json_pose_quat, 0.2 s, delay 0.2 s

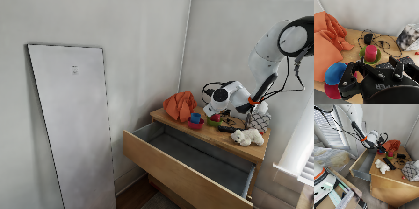R 629 -351 111, 34 -74 -58, -90 -43 2, 88. Camera 160 602 504, 71 -61 -35, -63 -78 7
{"arm": {"position": [0.629, -0.351, 0.111], "rotation": [0.251, 0.753, -0.472, 0.383], "gripper": 0.088}}

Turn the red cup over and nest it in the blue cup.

{"arm": {"position": [0.655, -0.382, 0.076], "rotation": [0.296, 0.700, -0.419, 0.497], "gripper": 0.087}}
